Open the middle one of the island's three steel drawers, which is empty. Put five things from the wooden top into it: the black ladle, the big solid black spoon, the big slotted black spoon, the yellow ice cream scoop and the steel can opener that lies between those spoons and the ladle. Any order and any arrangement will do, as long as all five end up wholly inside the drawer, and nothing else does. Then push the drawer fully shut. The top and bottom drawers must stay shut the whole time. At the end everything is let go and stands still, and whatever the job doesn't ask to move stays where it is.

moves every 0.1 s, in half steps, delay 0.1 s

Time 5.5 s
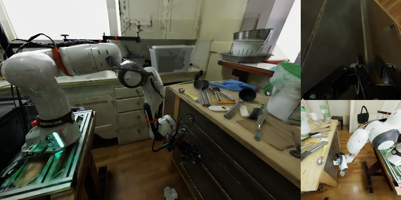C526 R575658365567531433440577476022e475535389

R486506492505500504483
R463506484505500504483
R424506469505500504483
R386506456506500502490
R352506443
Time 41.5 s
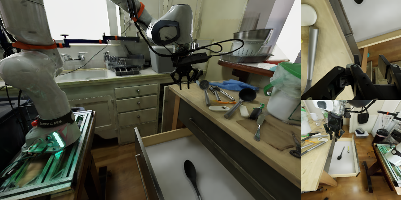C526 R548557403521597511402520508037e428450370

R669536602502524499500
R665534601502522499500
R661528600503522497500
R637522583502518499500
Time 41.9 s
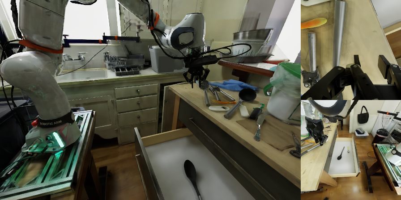C526 R569561418524597510404522520037e445460378

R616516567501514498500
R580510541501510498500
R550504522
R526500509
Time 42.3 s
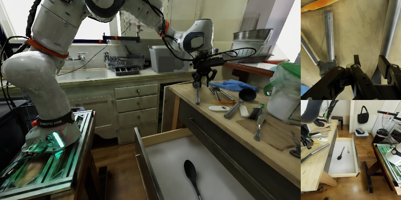C526 R584564427526596510406523526037e457472383

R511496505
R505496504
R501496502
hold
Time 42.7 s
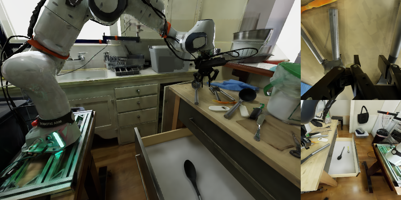C526 R586564428526596510407523527037e459475384

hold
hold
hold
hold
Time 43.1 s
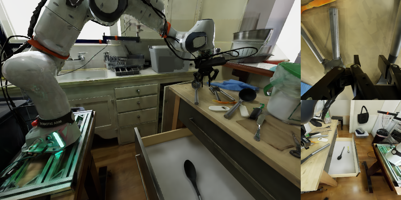C526 R586564428526596509407523527037e459475385

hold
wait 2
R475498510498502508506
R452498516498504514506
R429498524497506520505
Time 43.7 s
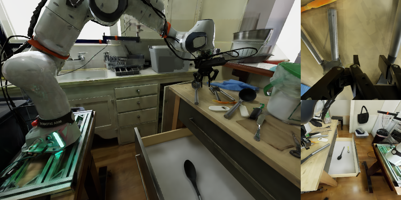C526 R585564428524597508406521528040e458475385

R415498529496506522500
R435508519496504515500
R458522509497502510500
R478536498
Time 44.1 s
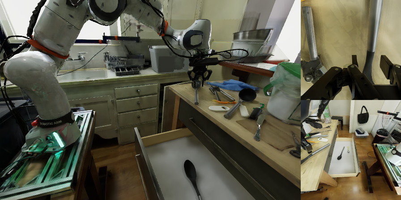C526 R577565433516599506405513529043e457474387

R488544490
R496550493
R502550499
R506550502
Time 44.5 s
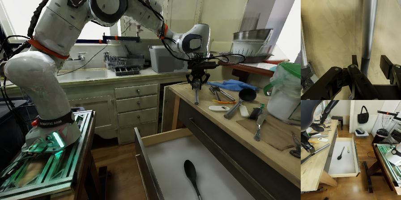C526 R575571432513599505405511530043e458476388

R507550504
R507534504
R505520504
R505506504
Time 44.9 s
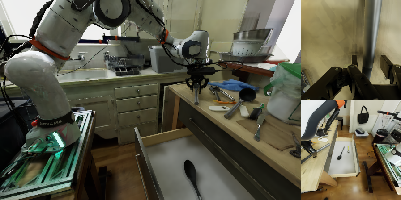C526 R575578432512599504405510530043e460478389

R505500504
R505498504503500497460
R505498504503500497460
R501498502503500497461
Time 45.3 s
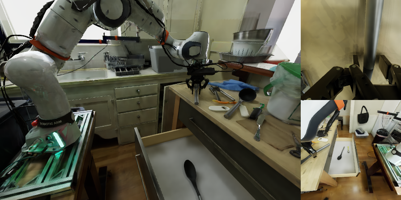C526 R576578433513599504405511530035e460479389

R499500502502500499471
R496482499502500499481
R494464498502500501484
R488436497502500501484
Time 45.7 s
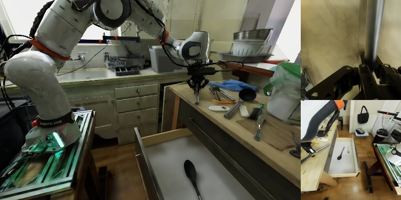C526 R576578433514599505405512530017e460478389

R481410495502500501484
R470404490
R460410487
R460440487
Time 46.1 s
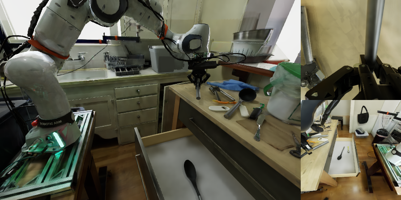C526 R577568433516598506406514530017e457475388

R466466489498500506490
R472486490498500506490
R477496494498500506490
R479496494
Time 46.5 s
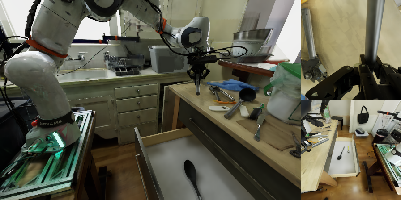C526 R575563432516598506406514530017e455471386

R481492495
R485490496
R488490497
R492492498
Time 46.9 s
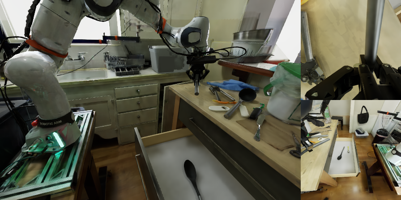C526 R573563432514599506405512530017e454471386

R496498501
hold
hold
R502502501
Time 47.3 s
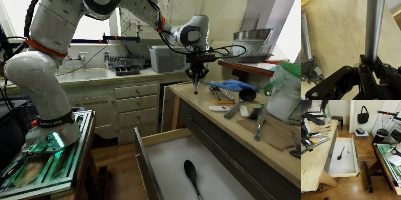C526 R572562432514599505405512530017e453470386

R504502501
R504500501
R504500501
R504500501
R504500501
R504500501
R488500484500494500490
R470498467500488500490
R435494434500476500490
R405488408502466501490
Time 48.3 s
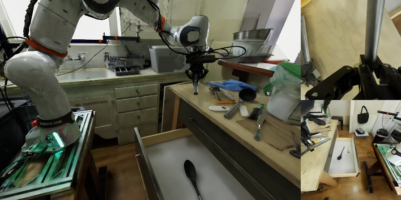C526 R570562430513599505405511528017e452468385

R377482383502458501490
R358478370502454501490
R345478368502452501490
R339480371504450499490
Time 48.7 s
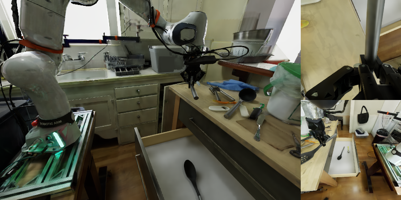C526 R557561413510599507401509510017e441458377

R347498369504452499490
R361518364503454497490
R396556366501462496490
R428588368501468496490
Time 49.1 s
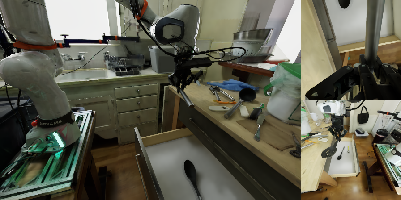C526 R537562393505599510401507489017e427449368

R470618382501478496490
R503638393501484496490
R527650402501490496490
R542658408499492496490
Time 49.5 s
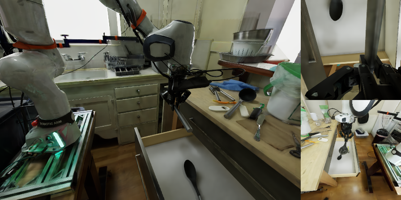C526 R530578374505599512402507480017e428449365

R548662407499494496490
R555662407499494498490
R558660408499494498490
R562660409501494496490
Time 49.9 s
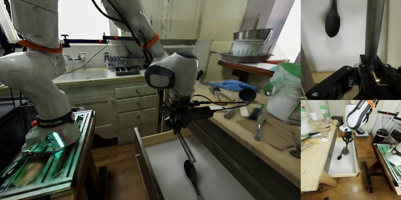C526 R533601359505599511402507480017e444458363

R565664414501494496490
R564668418503494497490
R564674424503494497490
R564680433504494495490
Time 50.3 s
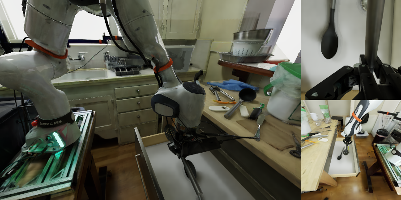C526 R537623344504599510402506479017e460473357

R566686441504494495490
R566690450504496495490
R566692458504496495490
R564694464504496493490e547698442
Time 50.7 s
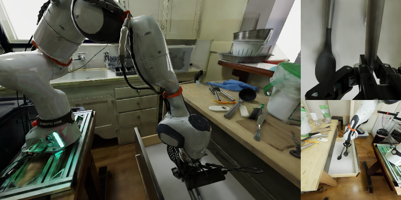C526 R542648334503599510402505479017e472493350

R559678473504496493490e531686448
R554660478504496493490
R545630486502496492490
R541604493502496494490
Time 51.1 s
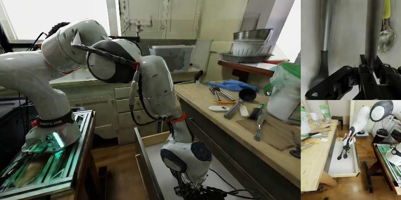C526 R546672330503599510403506478017e477516345

R535568501502496494490
R530540504504498495490
R522520504
R517510505
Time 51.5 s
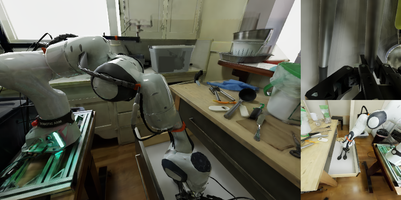C526 R549682329505599510403507478017e477527344

R512508503502498499520
R509508505502498499520
R503508503502498499520
R499508502502500501511
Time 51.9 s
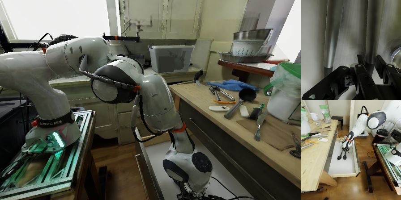C526 R551682329506599511403509477031e477528344

R498506501
R498504501
R499502504
hold
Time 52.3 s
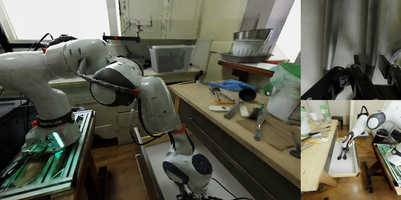C526 R551683329506599511403509477037e477529343

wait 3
R498472499
R496448499
R487398509
R474356520
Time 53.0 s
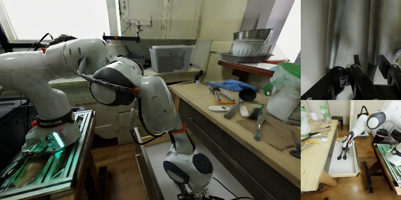C526 R552681329507599511403509477037e477527343

R459318534
R448296546
R435288557
R424288564503502505500
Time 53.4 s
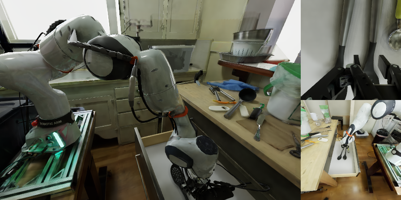C526 R553660333508599511403510477037e475508345

R418292571503504503500e412296534
R418296573505506504500e399308536
R419302577505506504500
R420306580505504504500
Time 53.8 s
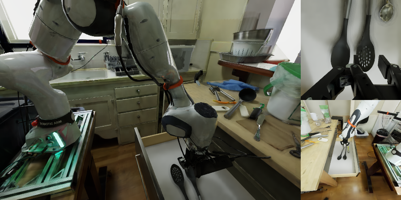C526 R548632343508599513403510478037e466483350

R425308585504506501500
R426312588504506499500
R428314588504506499500
R429316586506506500500
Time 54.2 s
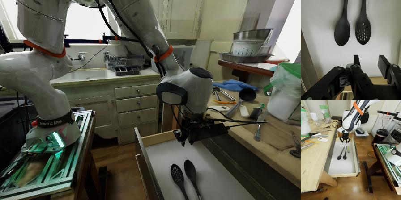C526 R543605355507598516402510481037e451464356

R433318585506508500500
R437320584507508498500
R464332594509510496500
R488342603511512497500
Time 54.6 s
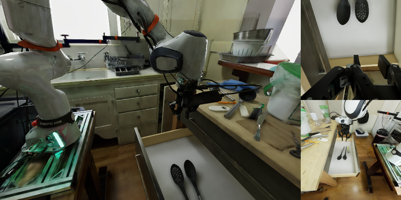C526 R538579369508598519402511484037e434452361

R536380610516516496500
R580414615520518495500
R623458611524520496500
R651494608526520497500
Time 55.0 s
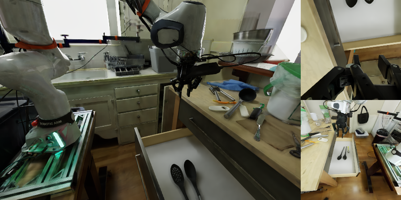C526 R543560385512596524401514492037e427449364

R671518603527520499500
R683530602529520500500
R689530604530520498500
R691526604530520496500
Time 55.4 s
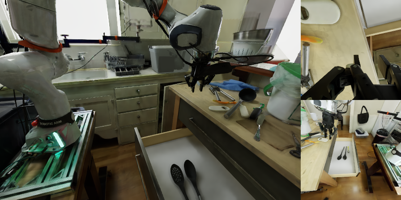C526 R564560399516593532401516503037e442457366

R687520603528520495500
R681516602528518495500
R654512588524516496500
R631510575521512498500
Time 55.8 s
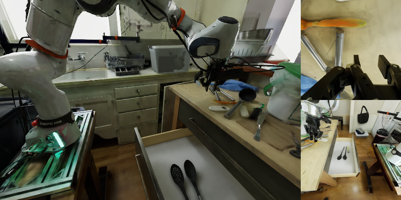C526 R588563412521589540402517514037e460472368

R590506552515508498500
R557500534511504497500
R534496520509502498500
R519492515507500498500
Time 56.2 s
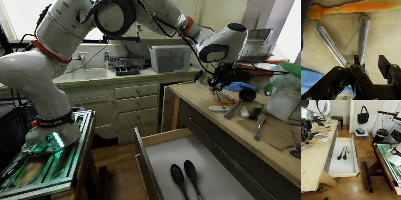C526 R600565418524587543403517519037e469485371

R511492513506500500500
R507494512
R505496512
R502500507
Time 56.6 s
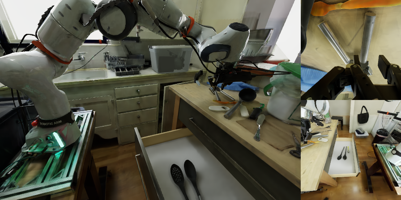C526 R601564419524586545403516520037e470487371

hold
hold
hold
hold
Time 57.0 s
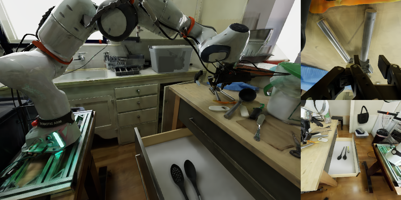C526 R602564420524585546403516521037e470487371

hold
hold
hold
hold
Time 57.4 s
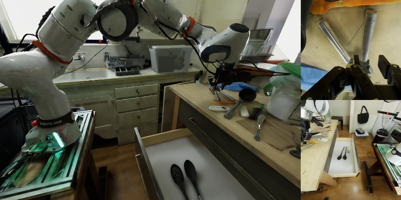C526 R602564420524586546403516520037e470487371

R500508508
R502518517499498498500
R504528524
R510536525
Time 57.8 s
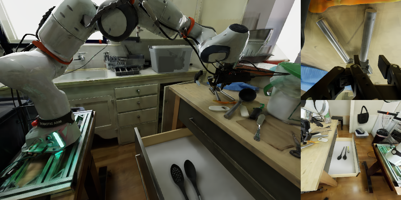C526 R601565421523586546403516519037e470488372

R516540523
R522540518
R524540517
R525538515
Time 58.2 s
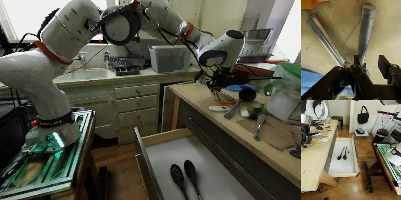C526 R601571425522586546403515518037e471491373

R527536516
R527536516
R524526511
R521516506
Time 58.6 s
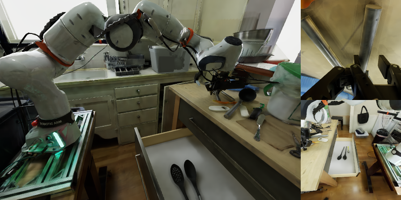C526 R602576428522586547403515517037e473495375

R518506501
R515502498
R513500497499504498464
R513500497499504498464
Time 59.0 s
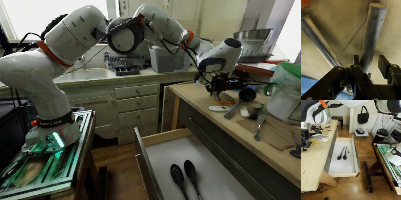C526 R603577428522585547403516517035e474497375

R511502497499504498468
R507504498498502499477
R502486501498502499484
R501468502498502499484
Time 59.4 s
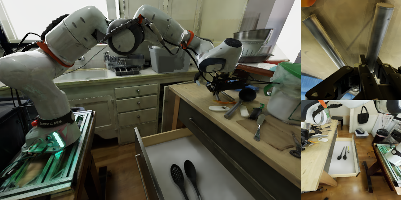C526 R605576428524585547403517518017e474498375

R494438500500502500484
R486410498
R475402491
R462404486
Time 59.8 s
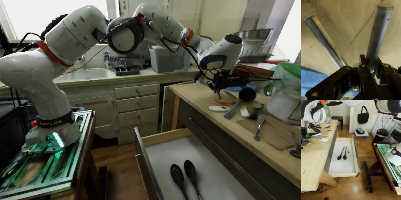C526 R606571429526585546404519520017e473497375

R459432484498498506490
R459460483498496508490
R463480484498498508490
R468488487498498508490
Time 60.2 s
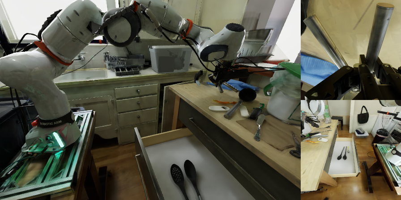C526 R605562428527584546404520520017e471491375

R470488488498498506490
R472484490498498506490
R475484491
R479488494
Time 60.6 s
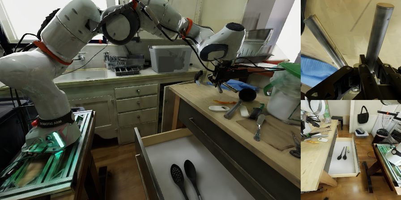C526 R604562427525585546404518520017e471490374

R487496496
R494504500
R499506502
R503506503
